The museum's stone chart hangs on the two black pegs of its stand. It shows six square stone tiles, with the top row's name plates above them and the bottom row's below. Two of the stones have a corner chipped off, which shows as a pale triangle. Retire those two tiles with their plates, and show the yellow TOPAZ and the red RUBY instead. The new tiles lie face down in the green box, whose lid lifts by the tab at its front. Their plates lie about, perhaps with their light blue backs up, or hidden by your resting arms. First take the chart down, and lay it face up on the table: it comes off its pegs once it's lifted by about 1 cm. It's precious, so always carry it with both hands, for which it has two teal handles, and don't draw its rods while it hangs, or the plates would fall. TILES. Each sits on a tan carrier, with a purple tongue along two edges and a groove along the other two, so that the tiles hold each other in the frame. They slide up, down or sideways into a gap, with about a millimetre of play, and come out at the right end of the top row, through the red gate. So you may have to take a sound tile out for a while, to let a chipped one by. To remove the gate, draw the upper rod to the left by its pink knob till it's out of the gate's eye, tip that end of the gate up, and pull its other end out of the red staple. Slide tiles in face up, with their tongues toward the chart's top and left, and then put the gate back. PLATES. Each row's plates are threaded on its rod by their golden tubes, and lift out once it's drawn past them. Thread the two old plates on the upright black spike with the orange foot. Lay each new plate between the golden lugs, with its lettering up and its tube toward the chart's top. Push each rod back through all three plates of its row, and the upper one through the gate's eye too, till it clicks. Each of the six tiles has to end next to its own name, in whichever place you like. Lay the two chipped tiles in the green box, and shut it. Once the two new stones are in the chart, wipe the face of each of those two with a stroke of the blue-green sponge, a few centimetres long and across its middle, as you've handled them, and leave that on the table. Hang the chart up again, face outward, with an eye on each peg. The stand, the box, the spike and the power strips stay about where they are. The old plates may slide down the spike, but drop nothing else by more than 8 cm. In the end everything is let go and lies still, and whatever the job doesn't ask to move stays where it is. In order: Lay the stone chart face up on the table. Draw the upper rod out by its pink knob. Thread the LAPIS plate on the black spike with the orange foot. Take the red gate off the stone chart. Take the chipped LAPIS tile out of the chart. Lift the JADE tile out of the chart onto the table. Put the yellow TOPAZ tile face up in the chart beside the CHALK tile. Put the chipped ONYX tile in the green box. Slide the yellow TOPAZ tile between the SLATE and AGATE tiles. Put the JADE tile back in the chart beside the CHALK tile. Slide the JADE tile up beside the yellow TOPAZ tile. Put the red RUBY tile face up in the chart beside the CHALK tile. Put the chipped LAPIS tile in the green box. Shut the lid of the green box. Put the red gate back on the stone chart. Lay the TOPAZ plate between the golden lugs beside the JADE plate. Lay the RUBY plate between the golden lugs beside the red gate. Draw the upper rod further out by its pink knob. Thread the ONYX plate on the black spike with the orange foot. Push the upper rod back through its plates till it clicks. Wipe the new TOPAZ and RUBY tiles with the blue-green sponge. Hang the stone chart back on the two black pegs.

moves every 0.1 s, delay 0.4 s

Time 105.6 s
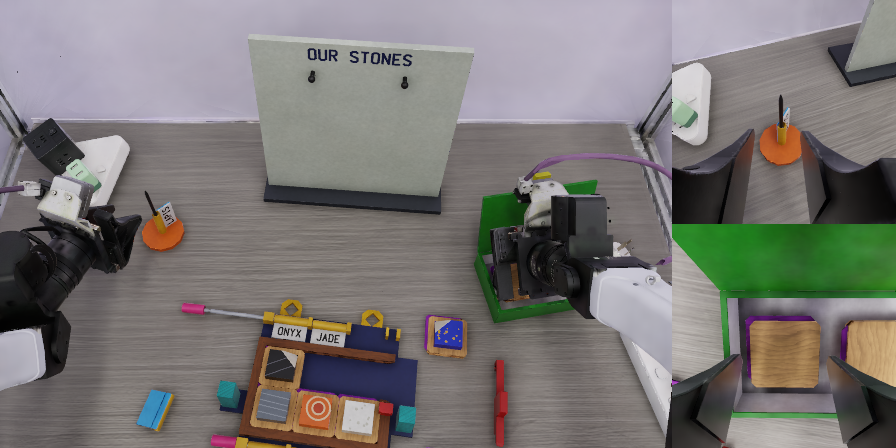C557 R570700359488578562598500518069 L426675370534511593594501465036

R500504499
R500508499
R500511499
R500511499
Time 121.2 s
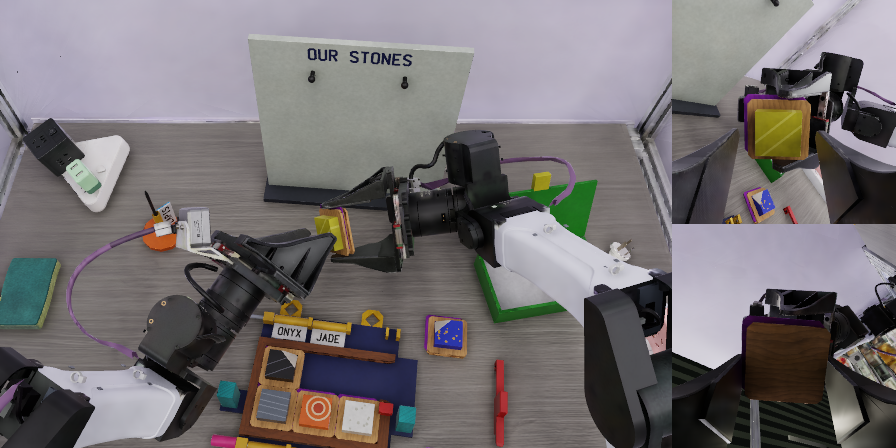C557 R498658350402521501515572432062 L495655348556479580547428448061

L501494506
L501493506
L501494505
L501498502500501500460
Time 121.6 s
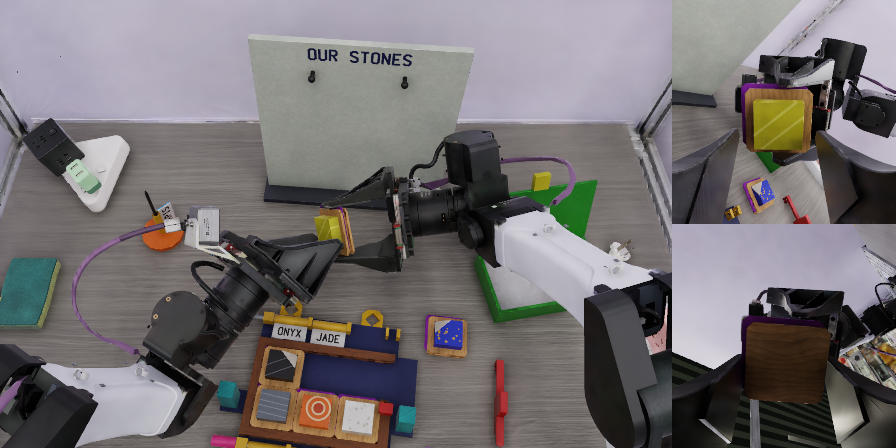C557 R498658350402521501515572432062 L497656347559481578546428447061

L501500500500501501460
L500500500500500500460
L501499499501501500461
L501499499501501500461
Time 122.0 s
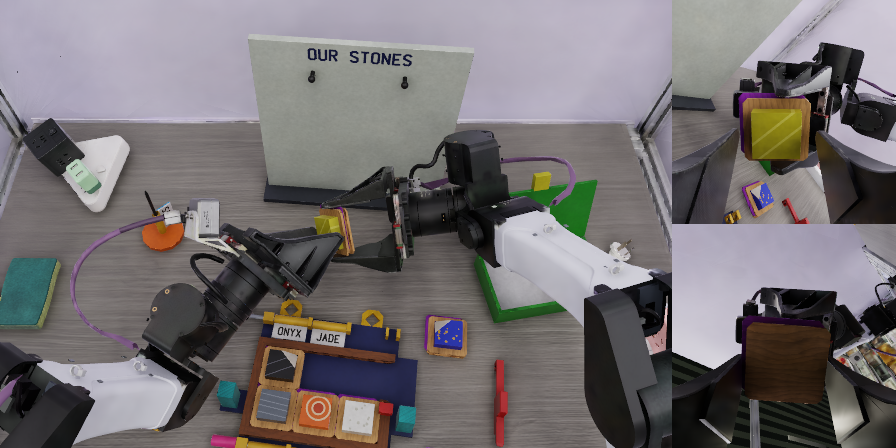C557 R498658350402521501515572432062 L497654349560480577545429446051

L501499499500501500461
hold
hold
hold
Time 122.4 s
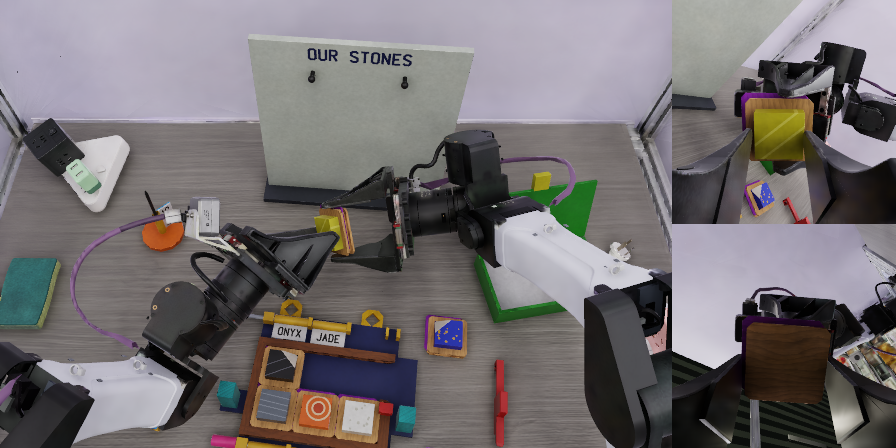C557 R498657350402521501515572432062 L497655349560480577545428447040

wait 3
R500501500500500500518
R500501500500500500518
R500501500500500500517
L499498501
L498496502501498499490
L497496502501497499490
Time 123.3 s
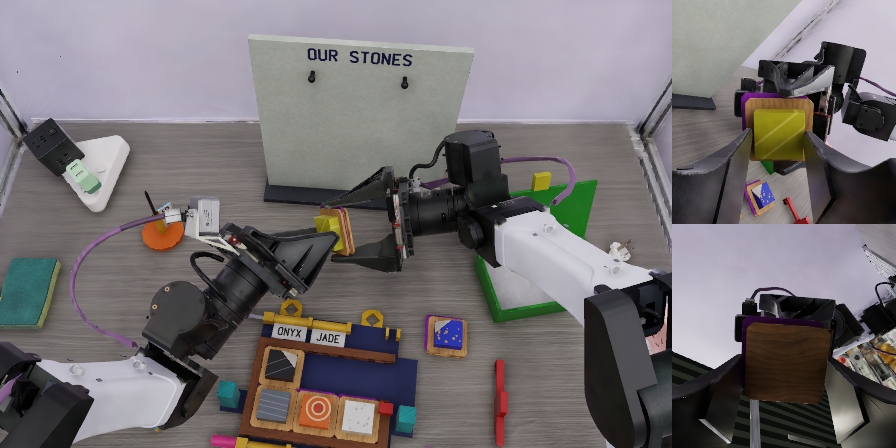C557 R498657350402521501515572432077 L497655349562481576545428446040

L498496502501497499490
L497496502501497499490
L497496502
R511499499 L497496502
R522497499 L498496500
R530495499 L499497500
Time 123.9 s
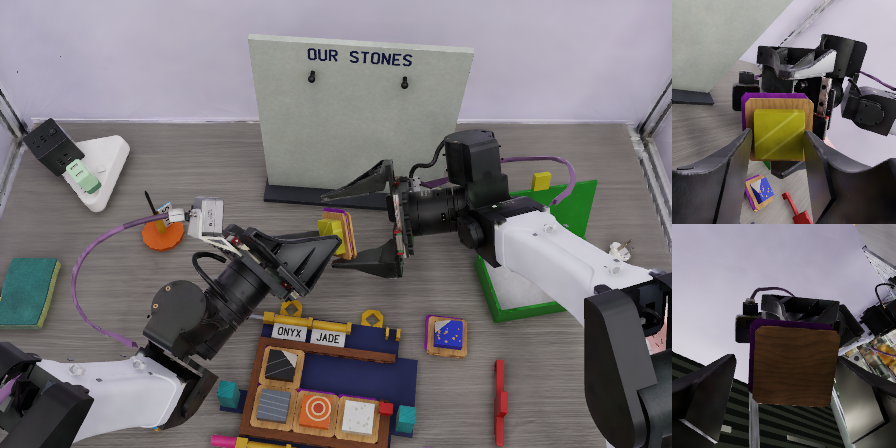C557 R498657350402521501515572432079 L497656349562482576545428447040

R534492498 L500497499
R531488496 L487501499497499506490
R524485493500498502500 L475505498492499512490
R510492487504497495500 L465510497488498518490
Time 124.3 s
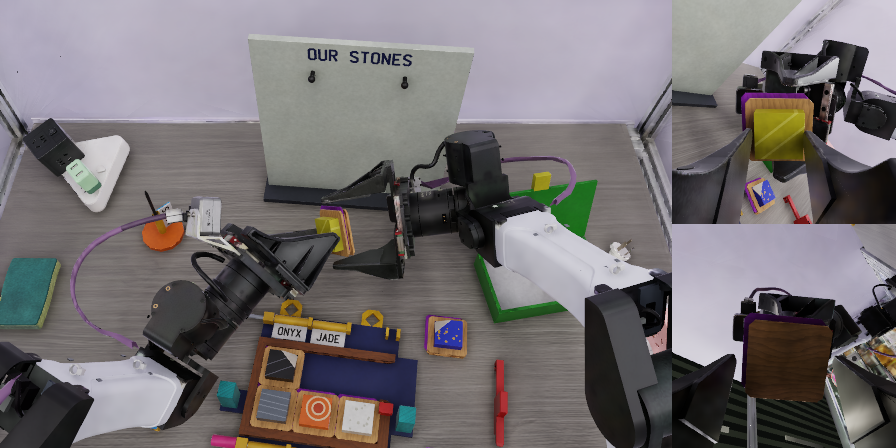C557 R500659350402522501515572433079 L497656349560482578546428448040

R499500483507496489500 L458520497484498522490
R492508480510496483479 L460538494479499526490
R488515479511497478479 L463552493474500528490
R487520478512498476485 L464554492473500529490
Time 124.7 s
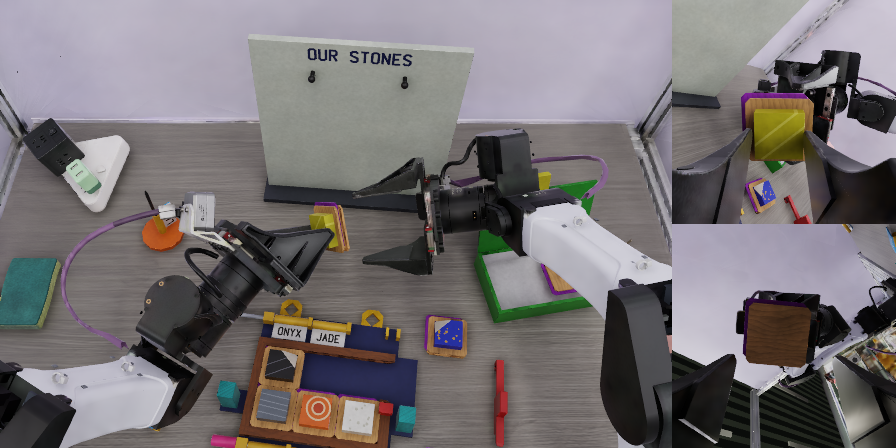C557 R509658352403523504515572433079 L491650350558484580549429450040

R489521480512499475500 L463547492474501528490
R491521483513500474500 L462540491476501527490
R492522484513500474500 L460538489476501526490
R492522485514500474500 L460539487476501526490
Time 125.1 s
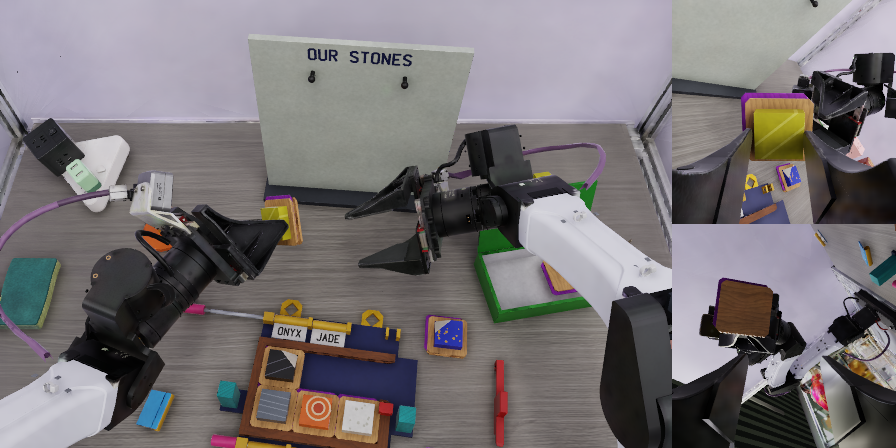C557 R504662346409541503532576443058 L476654351553511584568435465040

R493523486514500474500 L460538485475502525490
R494523487514501474500 L459537485476502525490
R495524487513501473500 L458535484476501524490
R496525487513502473500 L457537485475500524490
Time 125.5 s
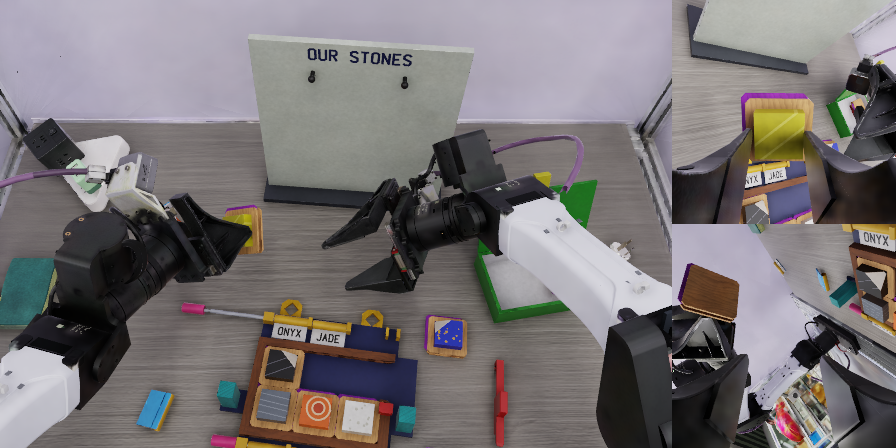C557 R499668342420560508550573454058 L464659351545535582582447478040

R497526487513502473500 L456540485474499525490
R498525488513502473500 L454541485473499525490
R499524489514502473500 L453539483474499525490
R500523489514503473500 L452537483474499524490
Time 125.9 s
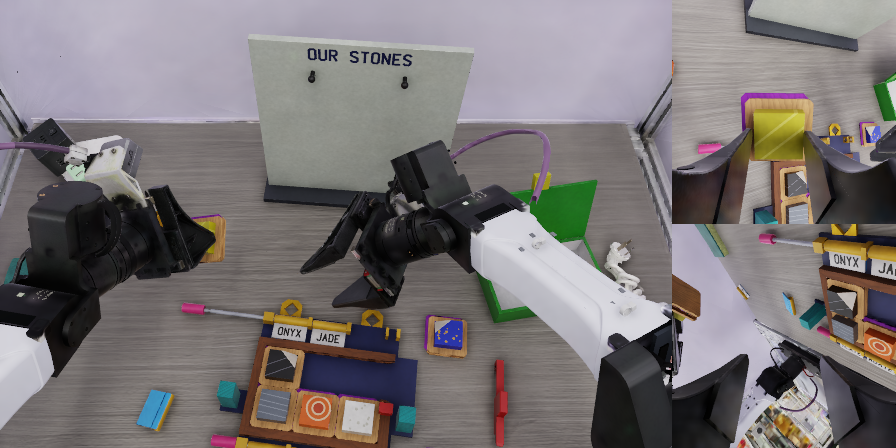C557 R494674337435575516567566465058 L452662351534555576591462487040

R500523490515503473500 L452535482475498524490
R501523492515503473500 L456532483476498522490
R501524493515503472500 L460529482478499521490
R501525495515504472500 L472524483482500515490
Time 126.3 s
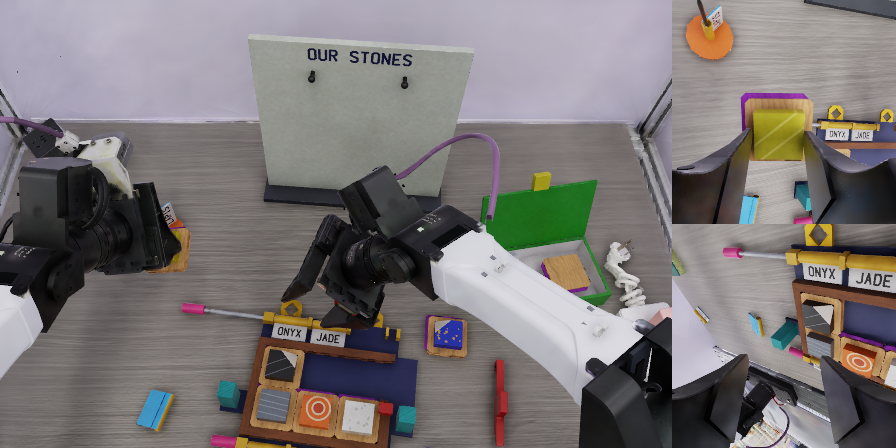C557 R489680332453585525581553475058 L439668351517573566598480496040

R501529496514504471500 L482519484486501510490
R502533495514505470500 L490516486489501505490
R504533495513505470500 L494513488491501503490
R509525499510506476500 L496512490492501502490
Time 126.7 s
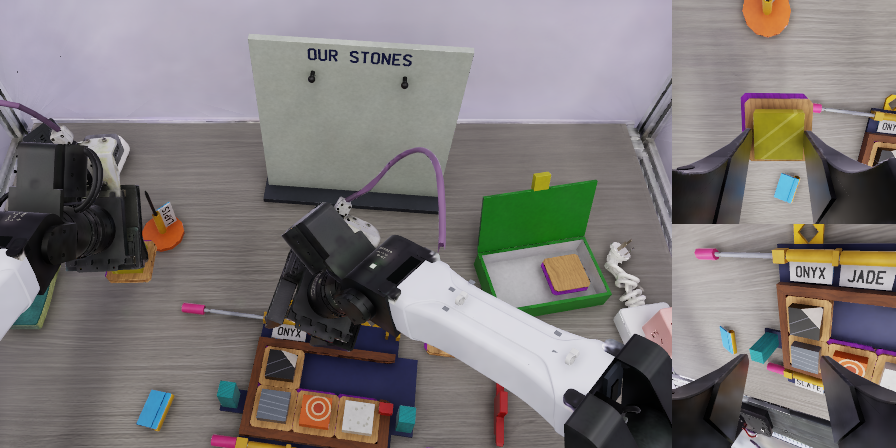C557 R485683328468587536590540483058 L430672350503582557600496501040

R511521500510506478500 L496512491492501502490
R513518501510507480500 L497511492493501501490
R510517501510506481500 L498509494495501501490
R509517498508505483500 L499504496
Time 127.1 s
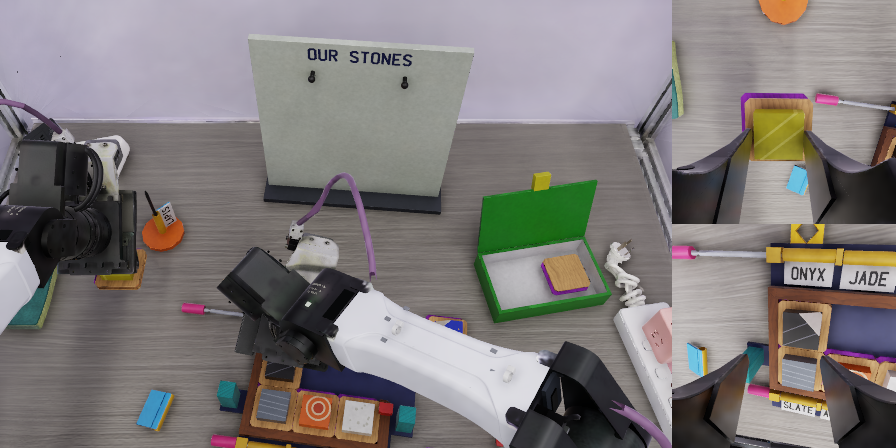C557 R480691324488587547598520490058 L429673348501585553600499500040

R512518499505505486500
R515517502504505489500
R515516505503506491500
R514517504503505492500
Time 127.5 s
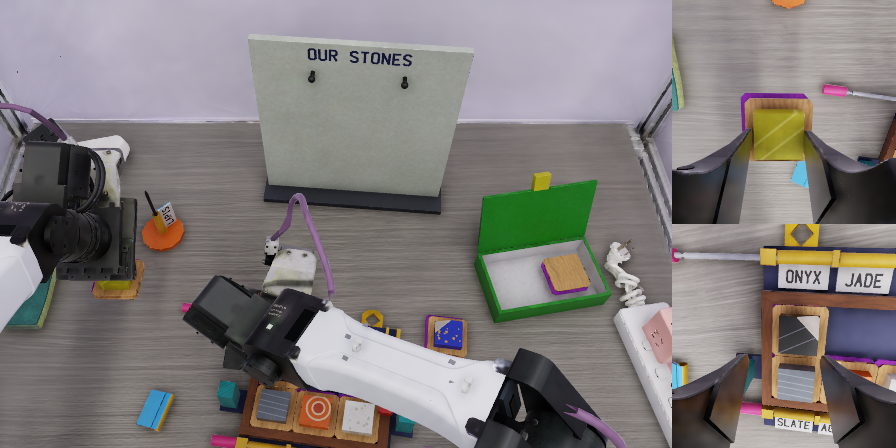C557 R478693323497584554599510490058 L428675346500587549600500499040

R512520503502505493500
R512518502502504493500
R511516502502504494500
R511515502502504494500
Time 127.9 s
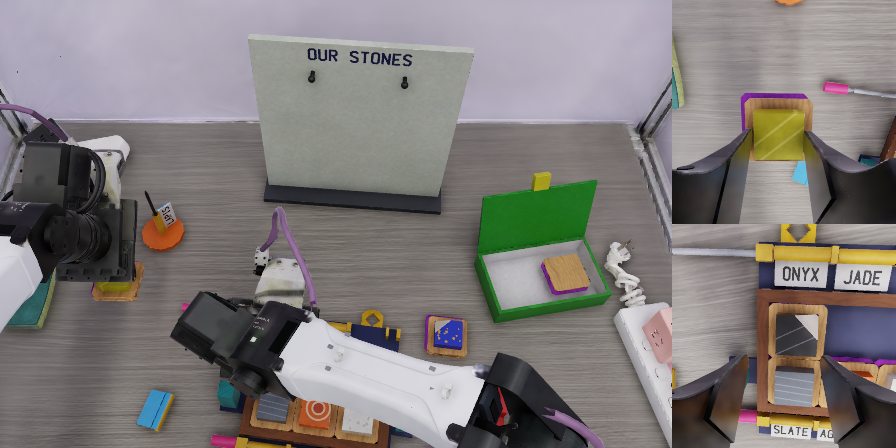C557 R479695323501583555599506489058 L428676346500588548600501499040

R512515501502504494500
R512515501502504494500
R512515501501504493500
R512515500501503494500
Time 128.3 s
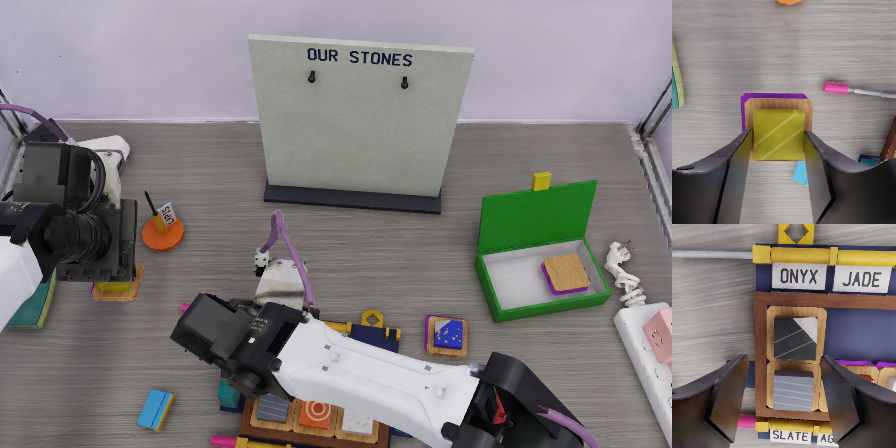C557 R479696323501583556599506489058 L428676346500588548600501499040

R509512499500502495500
R508506498500501496500
R503499500
R501498499
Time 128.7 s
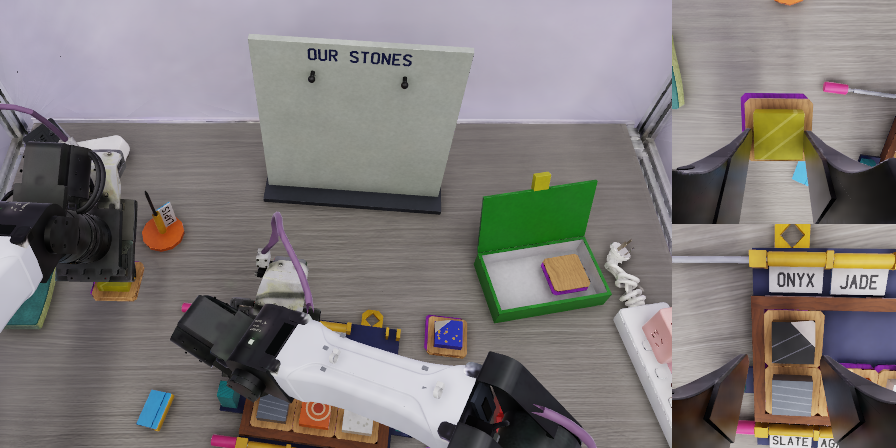C557 R480698324505582557599503487058 L428676346500588548600501499040

R501498499
hold
R499498500
R498498500
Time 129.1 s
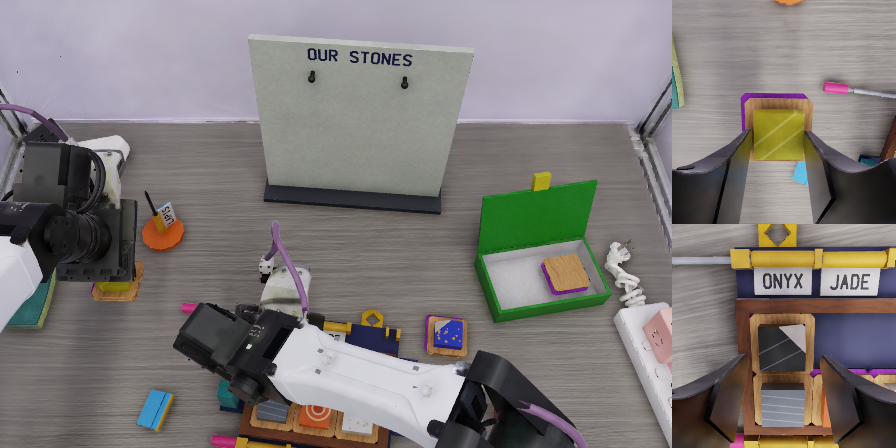C557 R482700324508582557599500486058 L428676346500588548600501499040

R498498501
R497498501
R497498501
R497498501
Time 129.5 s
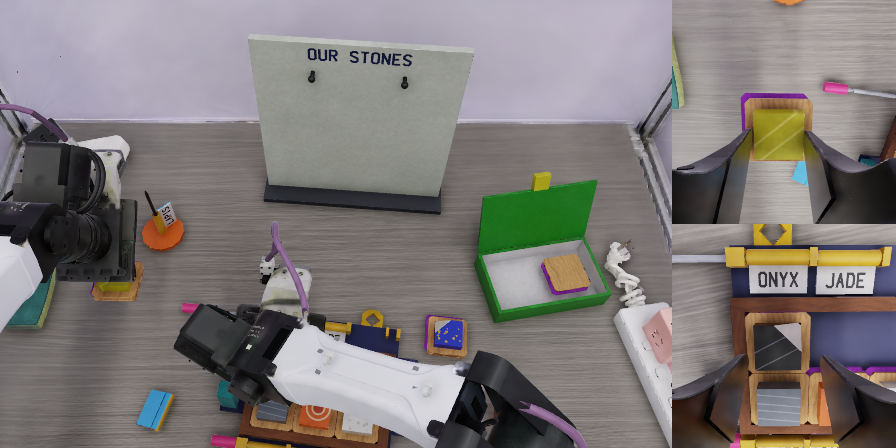C557 R483700323509582557599499486058 L428675346500588548600501499040

R497498501
R498499500
hold
hold
hold
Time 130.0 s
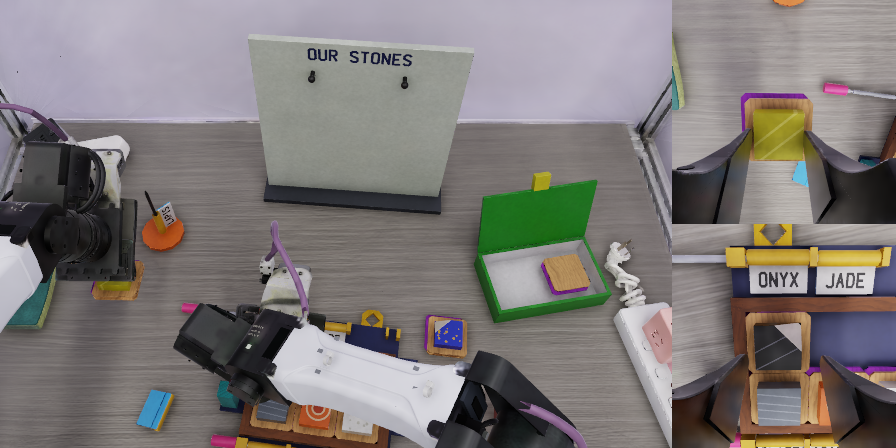C557 R483699323509582557599499486058 L428675346500587549600501499040

R500505499
R501509499
R501513498
R502517498
R503517497
R503514497
R502510498
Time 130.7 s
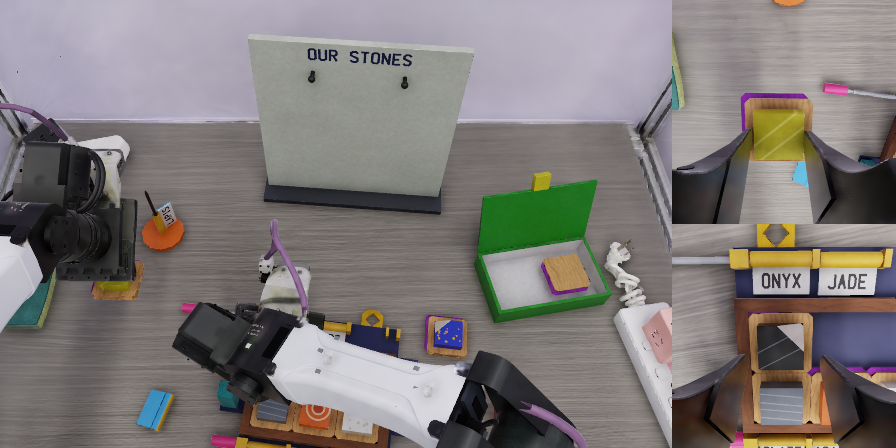C557 R482699324508582557599501486058 L428675346500587549600501499040

R502508498
R509507497
R516508496
R523506495
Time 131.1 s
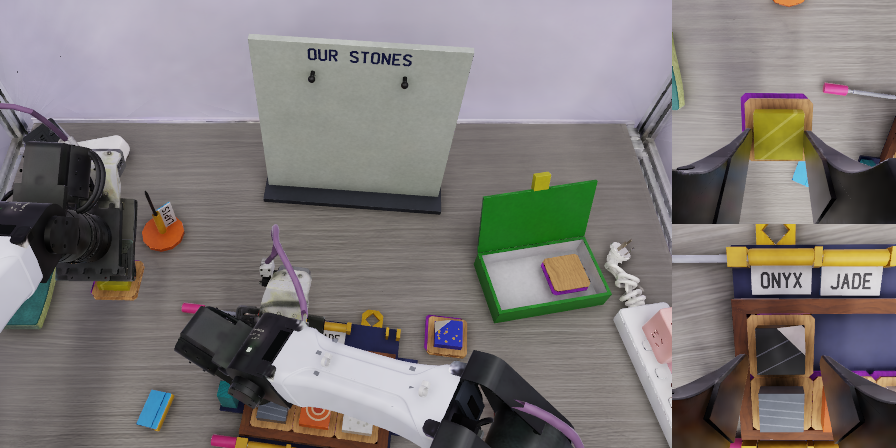C557 R482702324508582557599500486058 L428675346500587549600501499040

R524496498
R533496497499500500491
R538496496498499499491
R541496498498499499493
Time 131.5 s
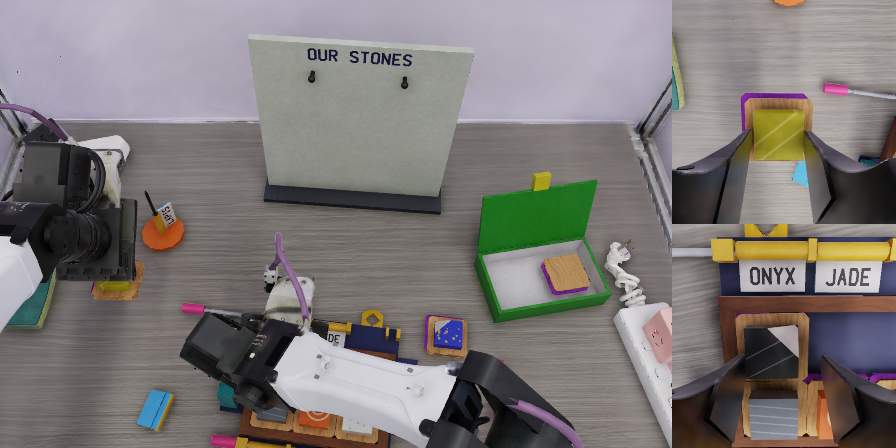C557 R484704322507581558599501486058 L428675346500587549600501499040

R541496498
R539496498
R537496498
R537496498
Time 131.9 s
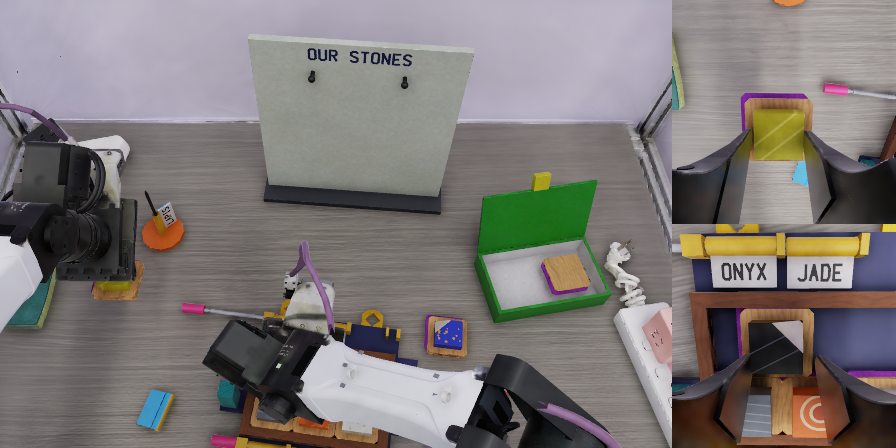C557 R492704321508581558599501485050 L428675346500587549600501499040

R536496498
R536496498
R536496498
R535496498
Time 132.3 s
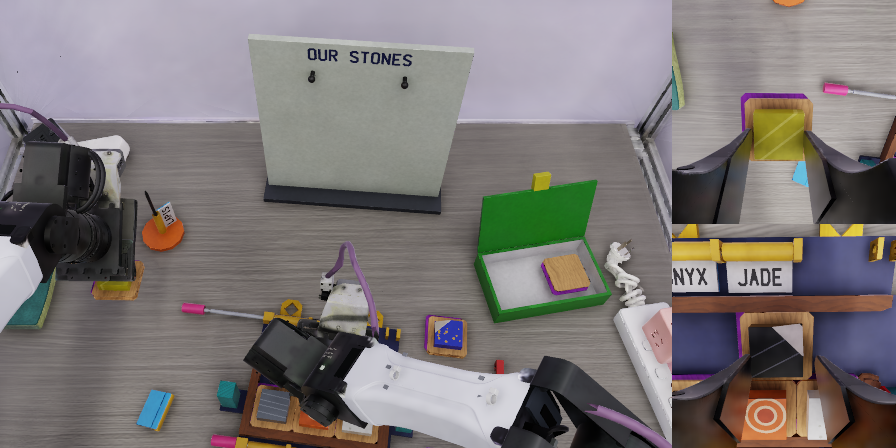C557 R504704320509582557599500485050 L428675346500587549600501499040

R535496498
R524496499
R522495499
R518495500
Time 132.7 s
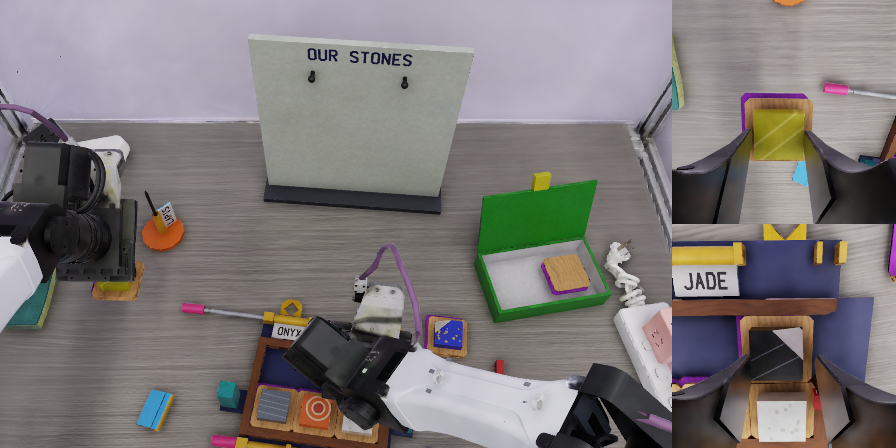C557 R514704319509582557599500485050 L428676346500587549600501499040

R520495499
R516496500
R513495501
R509495501
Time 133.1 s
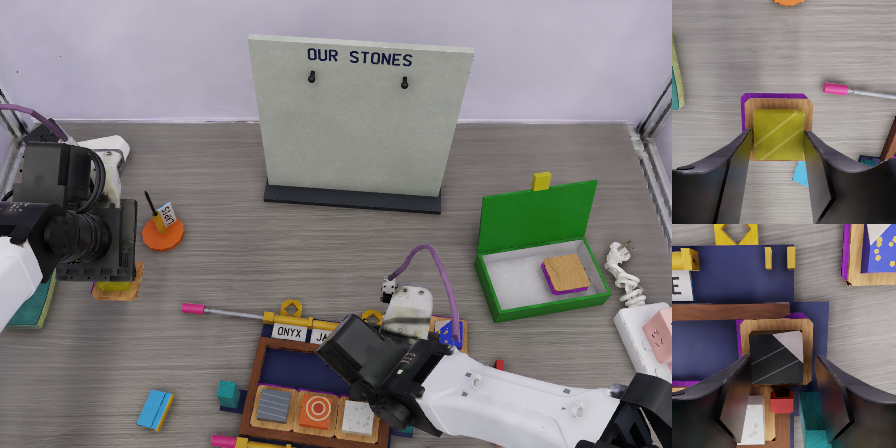C557 R521704319509582556599499485050 L428675346500587549600501499040

R510495500
R512495500
R511495500
R511495500
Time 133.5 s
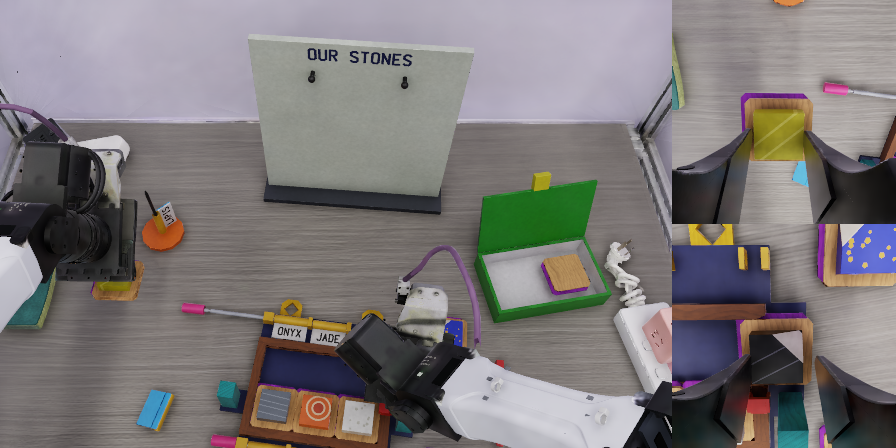C557 R525704318509582556599498486050 L428675346500587549600501499040

R509496501
R506496501
R503496501
R501496501
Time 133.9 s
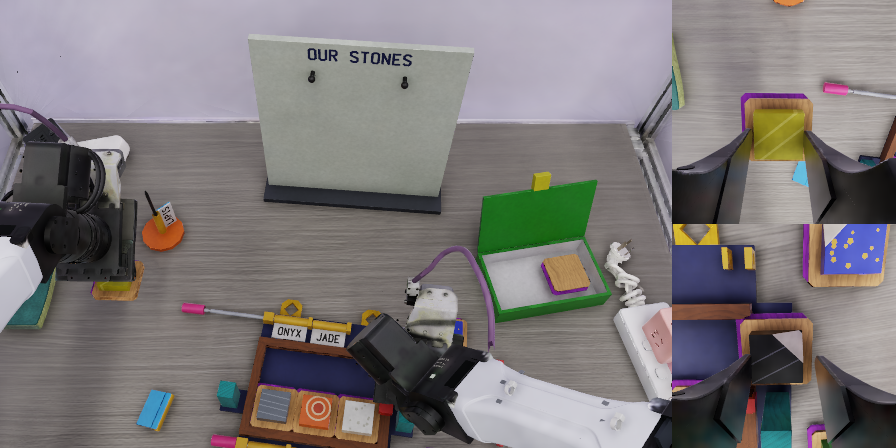C557 R528704318509583556599498486050 L428675346500587549600501499040

R501496501
R501496501501500502460
R500497501501500501460
R500499501501500500460
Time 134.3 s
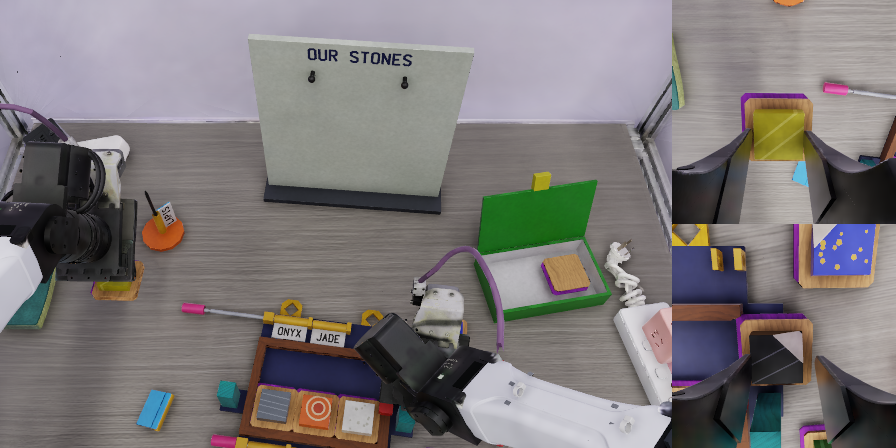C557 R530704318509583556599499486050 L428675346500587549600501499040

R500500500500500500460
R500500500500500500460
hold
hold
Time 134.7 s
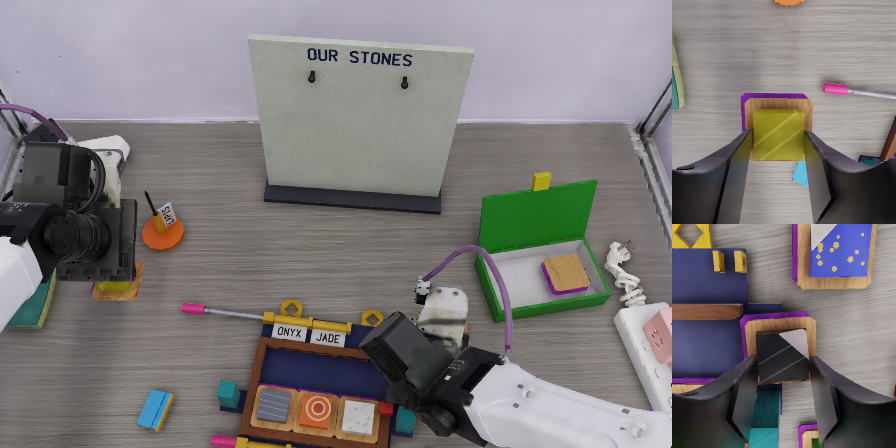C557 R530703318508582556599500486040 L428675346500587549600501499040

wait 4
R504498500 L513495496
R509497499 L527489493501501499490
R513496497 L537484490
R515492496 L545487486
R513489496 L544492485500499499490
R512487496 L542496486
R511492495498499498490 L530498490500497499490
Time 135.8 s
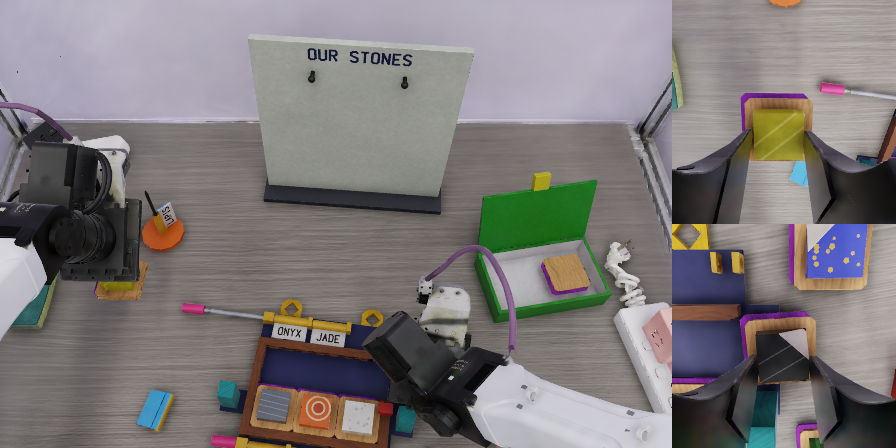C557 R532702318508582557599501486040 L433674345501587550600501497040

R510490494497499497490 L529501489499496499490
R509487494497499497490 L530503489499496500490
R509481495497499497490 L537505487500497500490
R505481498 L531506488
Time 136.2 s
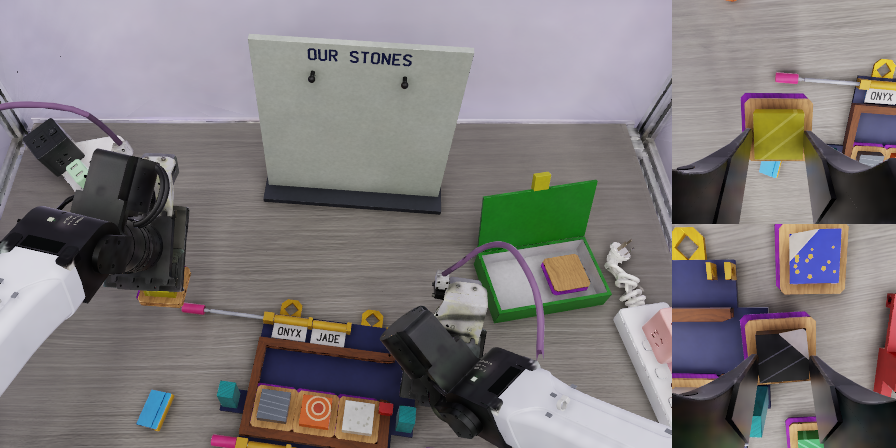C557 R534698318506581559599503485040 L448672341504586551600500492040

R505482505 L531509489499497500490
R507486509499498499490 L530511491499496501490
R510488512498497499490 L536513491499496501490
R507489510499497499490 L531514493499497501490
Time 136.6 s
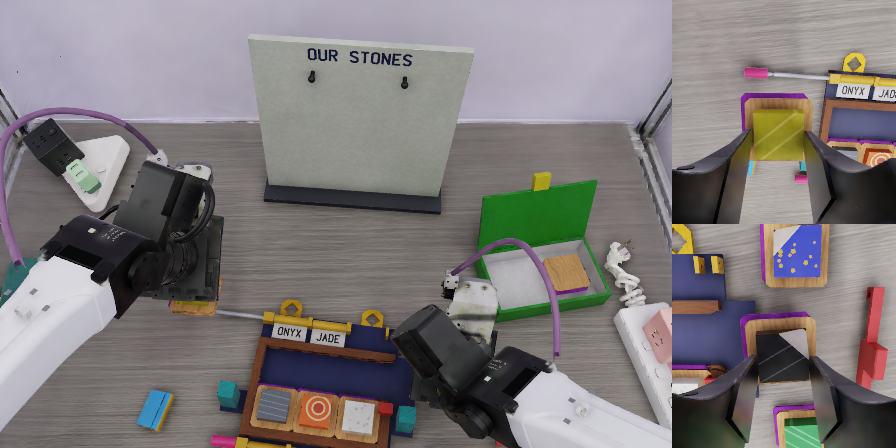C557 R537694317508582557599501486040 L460672338506585552600499490040

R508487516500495500490 L532514494499497501490
R511487521500494500490 L533512497500496501490
R516487527500493500490 L540511496501496501490
R511487525501494501490 L535508499501497500490
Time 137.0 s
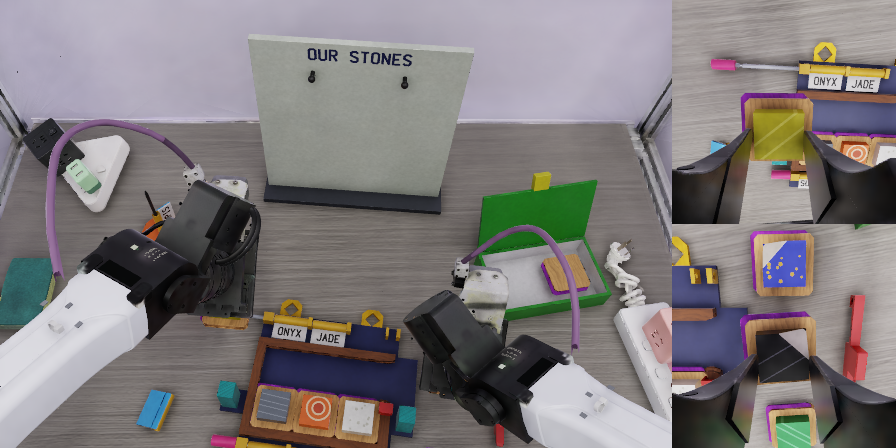C557 R541692319508582556599500485040 L470674333506586551599499489040

R509488527502492501490 L537506499502497499490
R508489529502491501490 L536505500503496499490
R512489534502490501490 L543506500504496499490
R509491531502492501490 L536506500503497500490
